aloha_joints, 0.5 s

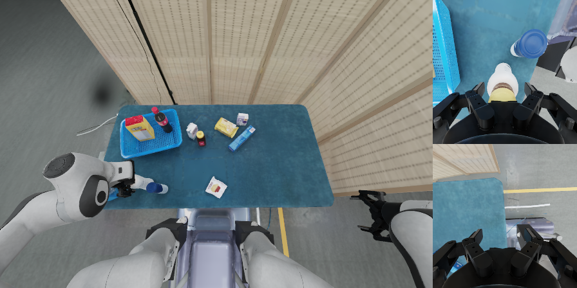R joints -19 -43 -31 -149 -22 109 11, 203 -534 305, 0 0 -100, -100 1 0, 85. L joints 12 -33 12 -167 10 133 43, 289 374 178, -2 0 -100, -95 -30 2, 81. Camera 236 -18 841, 37 0 -93, 4 -100 1
[0.214, -0.577, 0.214, -2.912, 0.172, 2.320, 0.756, 0.95, -0.330, -0.748, -0.535, -2.604, -0.377, 1.907, 0.187, 1.00]

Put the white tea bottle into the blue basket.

[0.216, -0.571, 0.235, -2.921, 0.174, 2.351, 0.771, 0.24, -0.330, -0.748, -0.535, -2.604, -0.377, 1.907, 0.187, 1.00]
